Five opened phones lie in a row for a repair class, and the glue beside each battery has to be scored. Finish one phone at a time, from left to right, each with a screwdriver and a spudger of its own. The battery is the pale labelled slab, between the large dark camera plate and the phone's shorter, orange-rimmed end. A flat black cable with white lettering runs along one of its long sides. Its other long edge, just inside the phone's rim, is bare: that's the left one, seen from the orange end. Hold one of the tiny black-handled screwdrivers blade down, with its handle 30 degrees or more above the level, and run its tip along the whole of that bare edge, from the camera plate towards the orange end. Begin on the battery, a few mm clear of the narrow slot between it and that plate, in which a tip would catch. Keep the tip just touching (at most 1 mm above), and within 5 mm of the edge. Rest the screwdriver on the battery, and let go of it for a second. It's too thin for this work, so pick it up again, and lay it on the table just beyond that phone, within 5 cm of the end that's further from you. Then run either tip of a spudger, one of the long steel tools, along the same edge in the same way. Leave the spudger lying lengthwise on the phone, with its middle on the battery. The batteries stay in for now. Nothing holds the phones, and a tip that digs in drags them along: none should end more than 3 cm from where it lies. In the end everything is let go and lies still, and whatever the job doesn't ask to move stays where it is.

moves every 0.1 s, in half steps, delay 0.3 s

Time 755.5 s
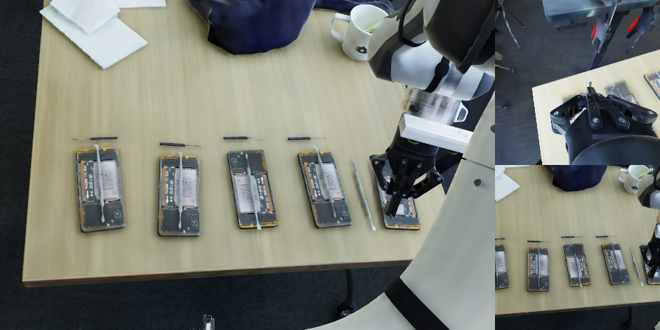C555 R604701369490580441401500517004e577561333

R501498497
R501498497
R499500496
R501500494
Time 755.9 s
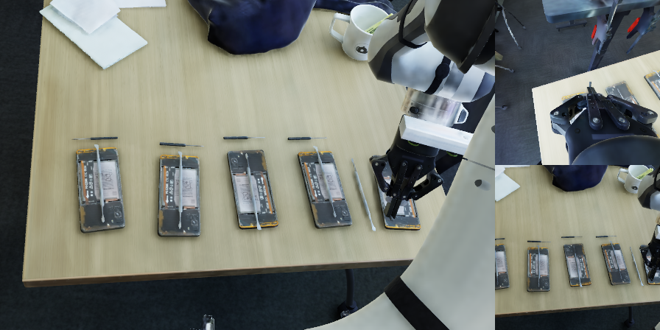C555 R604701369490580441401500517004e577560333

R501500494
R502500496
R502500496
hold
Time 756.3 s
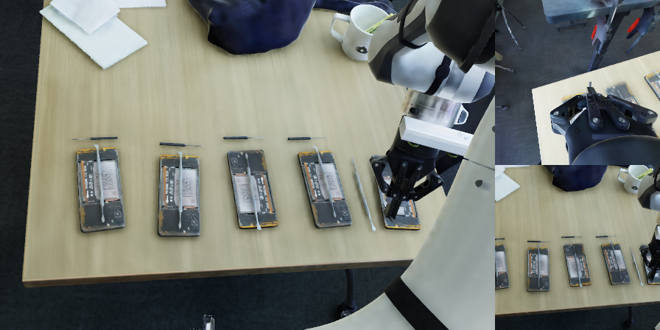C555 R604701368490580441401500517004e577560332

R502500496
R501500497
R499500496
R499500496
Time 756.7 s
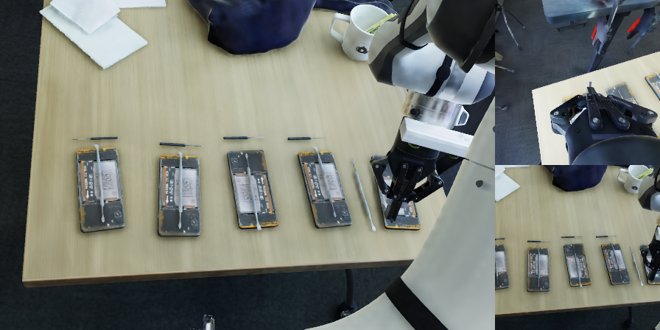C555 R604701368490580441401500517004e577560332

R499500496
R499498496
R501498497
R502500496
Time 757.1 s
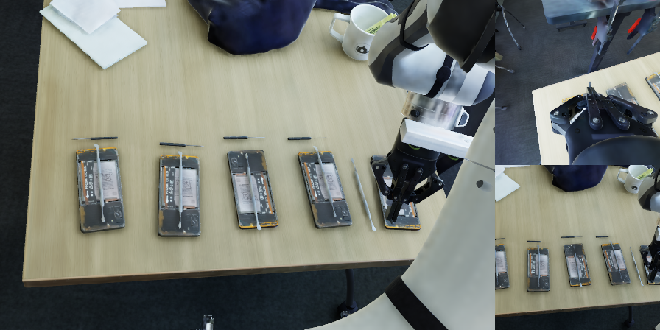C555 R604701367490580441401500517004e577560332

R502500496
R502500496
R499500496
hold
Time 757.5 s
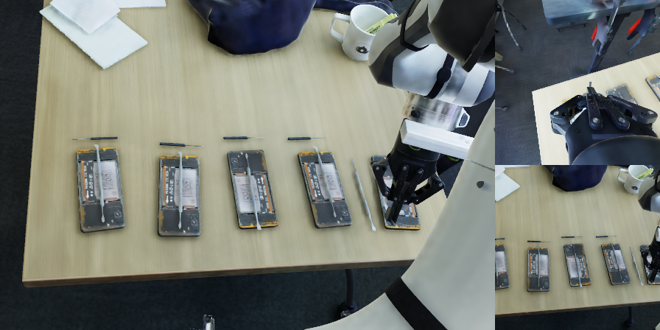C555 R604701366490580441401500517004e577559332

R499500496
hold
R501500497
R502500496
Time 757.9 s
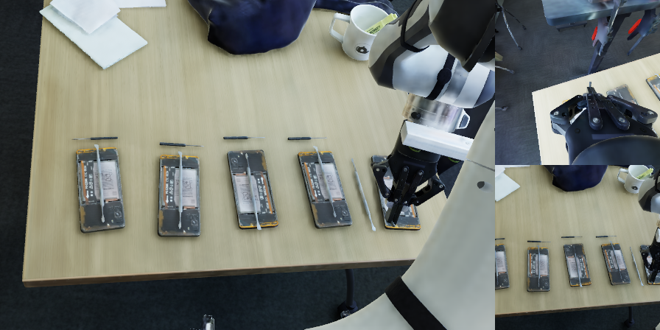C555 R604701366490580441401500517004e577559332

R502500496
R502500496
R499500496
hold
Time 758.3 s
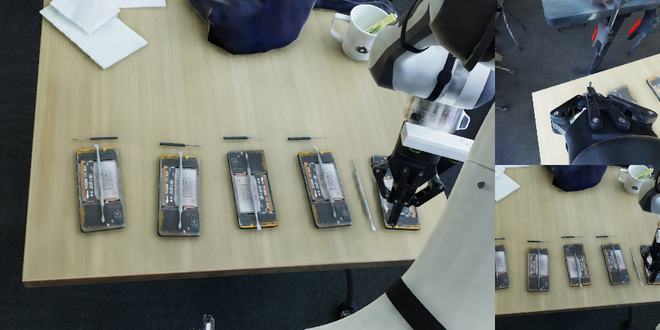C555 R604701365490580441401500517004e577559332

R499500496
hold
R501500497
R501498497
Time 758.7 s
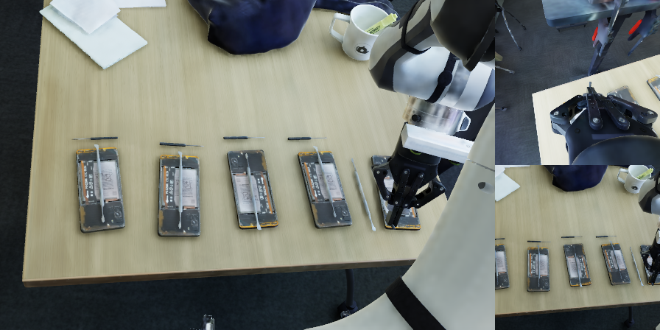C555 R604701365490580441401500517004e577558331

R501498497
R501500497
R501500497
R501500497
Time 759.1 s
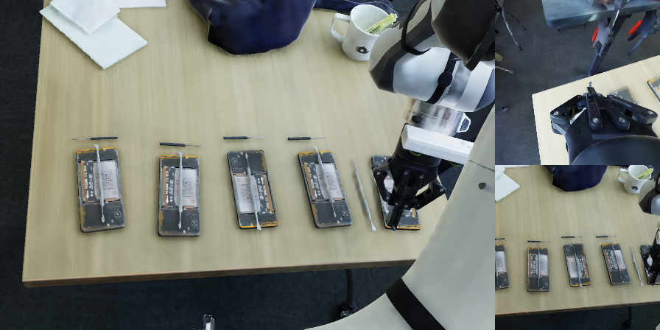C555 R604701364490580441401500517004e577558331

R502500496
hold
hold
hold
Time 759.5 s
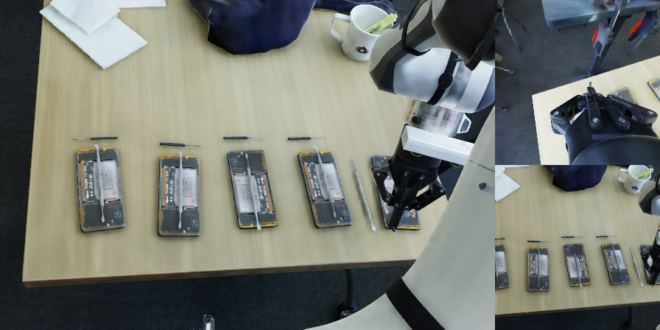C555 R604701364490580441401500517004e577558331

hold
hold
R500502500
hold
hold
hold
R500502500
R499502498
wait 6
R502488503504500499496
R504476509506500498496
R509476521522500497496
R512476528537500494496
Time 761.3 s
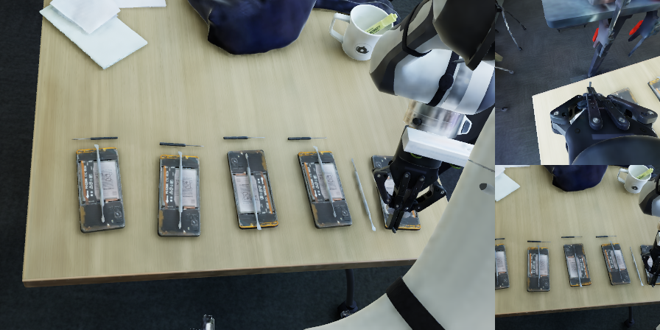C555 R604701363490580441401500517004e577557331

R512484533548500492496
R511490531553502493496
R509500532554502495496
R507508536556502494496
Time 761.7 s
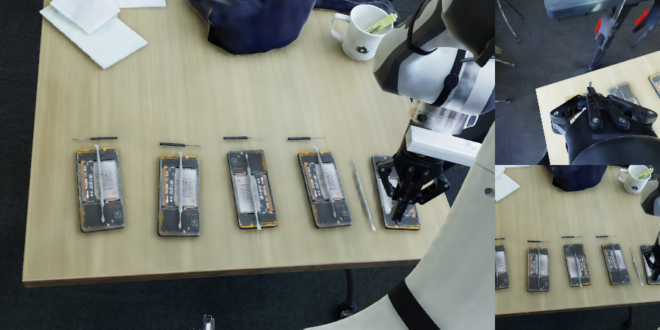C555 R607700368493587451401501516004e577553328

R505518540554502495496
R503524541553502496496
R501530538538502499496
R503532534524504501496
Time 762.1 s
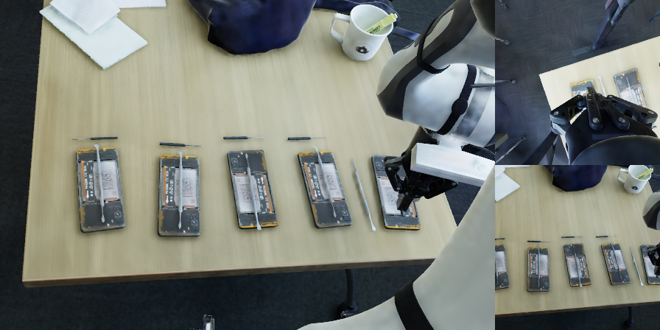C555 R611702374499598478401502516004e578547323

R502528525512504504496
R500524522507504503496
R498520518
R497518517
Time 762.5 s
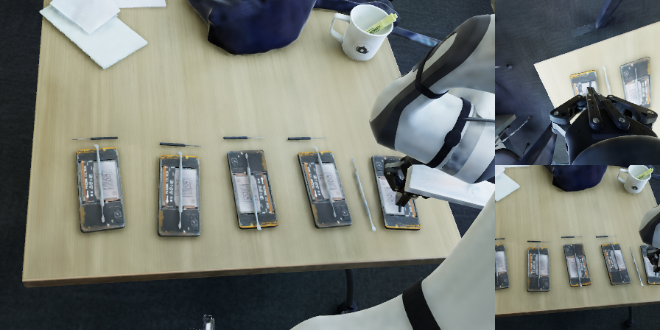C555 R612705379501600497401502516004e581547321

R498516516
R498518516
R497518514
R497518514
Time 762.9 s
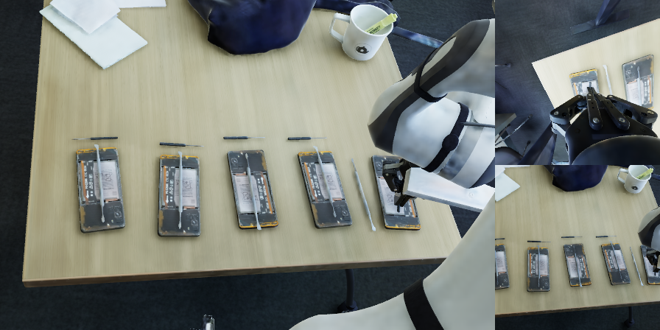C555 R612706379501600499401502516004e581548322

R498518516
R498518516
R498518516
R500518514
R502516511
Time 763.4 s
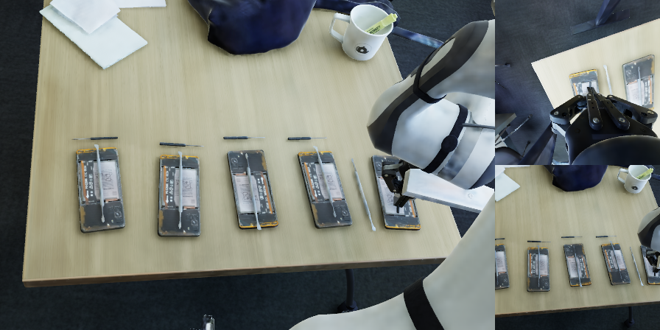C555 R612707379501600499401501516004e582548322

R502510506
R502506503
hold
hold
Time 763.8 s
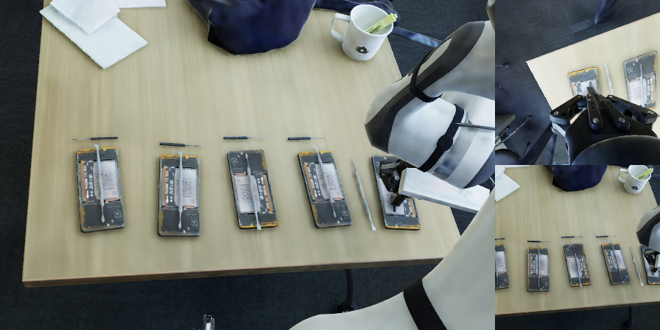C555 R611709381500600499402501518004e582550323

hold
R500498500500498500516
R500498500498498501516
R499500498498500501515
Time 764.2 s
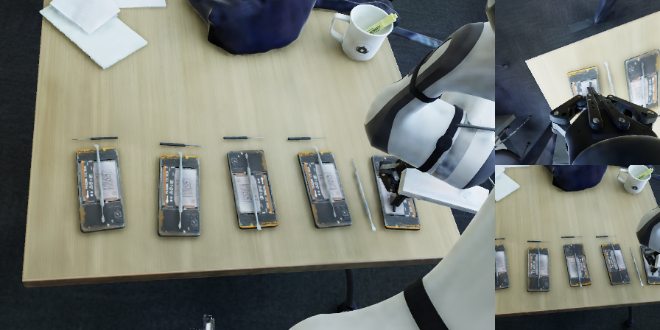C555 R612709381500600500402500518004e582551324

R499500498498500501505
hold
hold
hold
